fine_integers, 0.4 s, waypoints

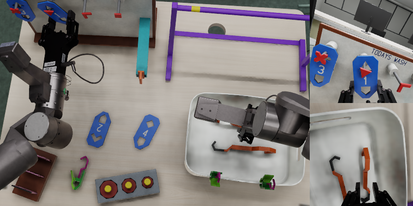R 354 -192 63, 21 4 -98, 96 -22 20, 25. L 534 247 205, 100 1 0, 1 -91 40, 44. Camera 124 9 975, 28 2 -96, 7 -100 0
35369,-19246,6318,23556,18979,2932,2520,53436,24724,20546,19991,4335,19946,4363

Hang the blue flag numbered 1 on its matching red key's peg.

35313,-19268,6306,23545,18991,2905,2548,53552,25934,20146,21534,1563,21619,3244
